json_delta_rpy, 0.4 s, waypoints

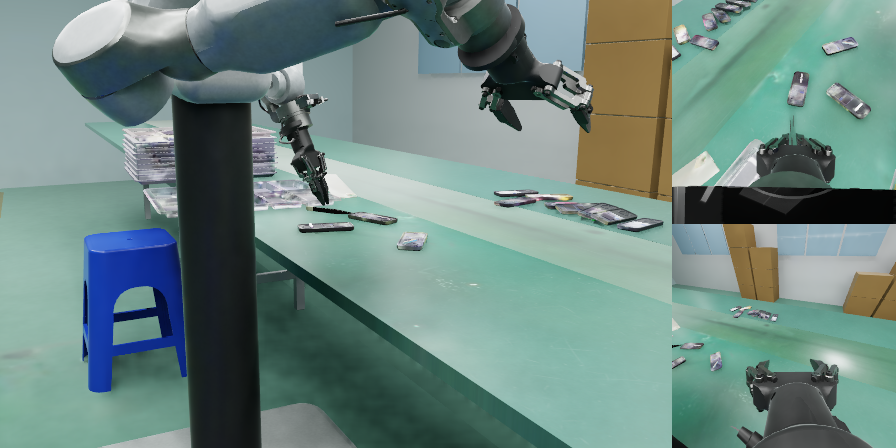R 297 -463 240, 77 29 -57, 37 -93 2, 89. L 309 262 28, 24 -36 -90, -84 -55 0, 18. Camera -288 -1091 300, 41 89 -22, 91 -42 0

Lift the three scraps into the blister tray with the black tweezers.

{"left": {"position": {"x": 1.3, "y": -0.8, "z": -6.4}, "rotation": {"roll": -0.1, "pitch": -0.2, "yaw": 0.0}, "grip": 0.19}}
